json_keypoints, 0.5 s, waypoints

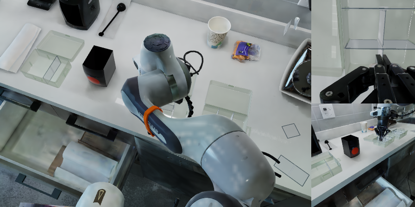R 467 -100 51, 3 3 -100, -99 16 -3, 1. Camera -1 -151 962, 45 4 -89, 9 -100 0
{"arm": {"points": [463.4, -103.7, 171.1, 477.7, -101.4, 51.5, 456.6, -97.9, 51.0]}}

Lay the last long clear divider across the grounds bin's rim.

{"arm": {"points": [463.8, -102.7, 172.2, 487.5, -102.8, 52.7, 446.3, -96.1, 51.8]}}
